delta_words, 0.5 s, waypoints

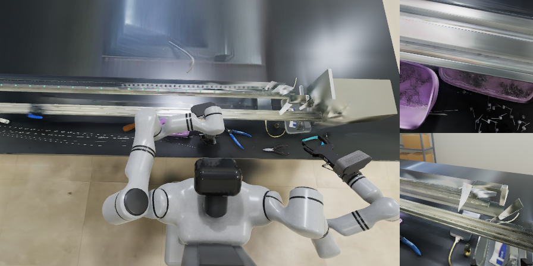R 475 864 186, -29 58 76, 93 -2 37, 66. L 58 1009 226, 0 100 0, 99 0 15, 13. Camera 1019, 2 97 25, 100 -2 0

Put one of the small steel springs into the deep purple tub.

L right 2 down 2 away 1 tipaway 0 close 13
